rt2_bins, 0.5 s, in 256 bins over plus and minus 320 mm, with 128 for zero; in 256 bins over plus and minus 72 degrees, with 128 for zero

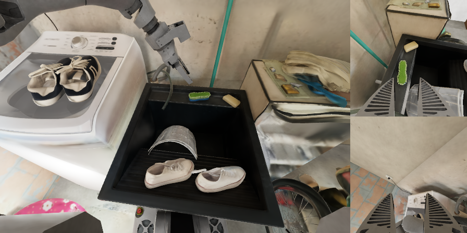R 599 -82 590, 68 71 -18, 27 -47 -84, 83. L 586 -41 170, 6 -54 -84, -99 -11 0, 58. Base. Head 0 51. Camera 45 23 546, 64 -1 -77, -2 -100 -1

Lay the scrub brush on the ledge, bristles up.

1 128 128 128 128 128 128 75 128 128 128 128 128 128 128 128 128 128 128 128
